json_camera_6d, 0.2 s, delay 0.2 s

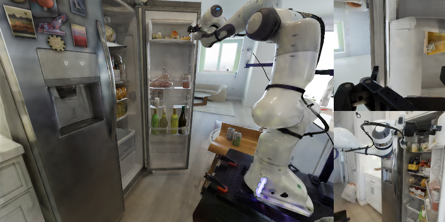R 224 -625 1083, -15 -19 97, -99 1 -15, 88. Camera 1254, 2 -95 -30
{"arm": {"position": [0.224, -0.625, 1.083], "rotation": [-0.017, 0.982, 0.187, -0.989, 0.011, -0.149], "gripper": 0.088}}

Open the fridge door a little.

{"arm": {"position": [0.224, -0.630, 1.098], "rotation": [-0.009, 0.986, 0.164, -0.990, 0.014, -0.138], "gripper": 0.088}}
